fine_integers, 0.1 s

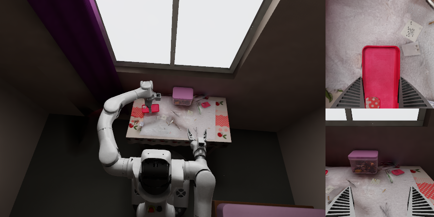R 333 -267 169, 92 -2 -39, -2 -100 1, 119. L 567 105 51, 0 1 -100, -99 -11 0, 74. Camera -126 -44 1389, 46 3 -89, 4 -100 -1
33252,-26672,16911,26046,-195,17261,11888,56651,10529,5104,-23375,20883,28,7424

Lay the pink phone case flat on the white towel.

33252,-26672,16911,26046,-195,17261,11866,56931,7553,4213,-23086,21325,-39,6330
